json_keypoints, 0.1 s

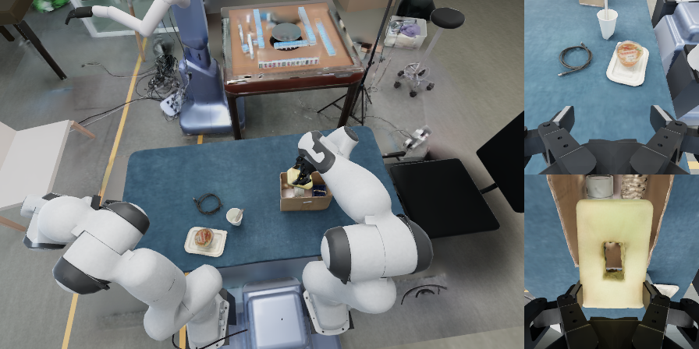R 453 -180 246, 6 51 -86, -99 11 0, 62. L 340 527 221, 1 -71 -71, -100 -3 1, 85. Camera -101 -3 1233, 50 -3 -86, -11 -99 -3
{"right": {"points": [446.4, -241.5, 348.3, 493.7, -184.3, 245.6, 412.6, -175.5, 245.5]}, "left": {"points": [338.4, 612.4, 305.8, 287.4, 526.0, 221.7, 391.9, 528.7, 220.6]}}

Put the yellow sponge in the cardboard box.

{"right": {"points": [446.3, -241.5, 333.1, 493.7, -184.4, 230.3, 412.6, -175.5, 230.2]}, "left": {"points": [338.2, 612.5, 305.8, 287.1, 526.0, 221.7, 392.1, 528.8, 220.7]}}
